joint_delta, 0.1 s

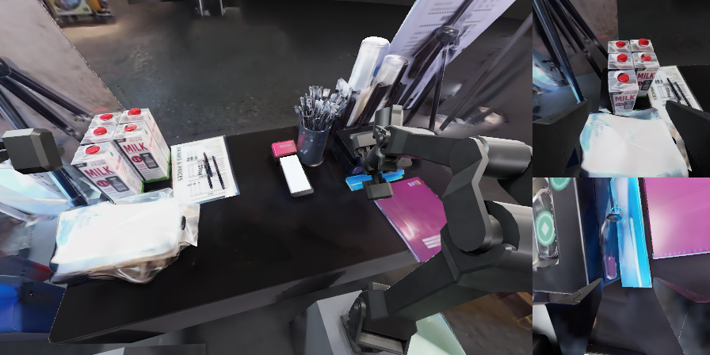R joints -24 96 62 -27 6 71, 359 -456 76, 39 -28 -88, -91 5 -42, 58. L joints 0 69 75 -44 0 1, 352 279 296, 79 0 -62, -1 -100 -1, 86. Camera 24 -80 535, 63 -13 -77, -20 -98 0

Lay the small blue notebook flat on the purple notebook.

R516523532457522501499
